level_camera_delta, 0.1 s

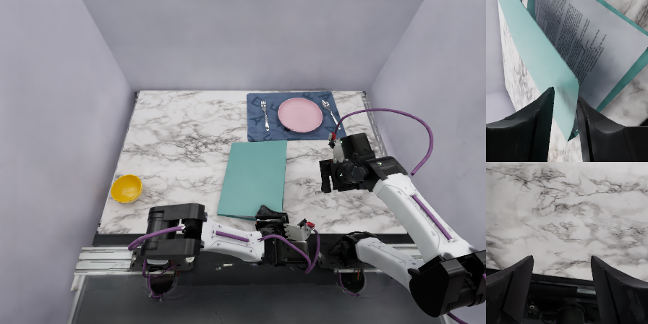R 303 722 319, -6 91 40, 99 0 15, 65. L 73 773 244, 18 51 84, 24 81 -54, 24. Camera 852, 0 87 49, 100 0 0

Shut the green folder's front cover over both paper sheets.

R500500500500500500501 L503535503509514525501
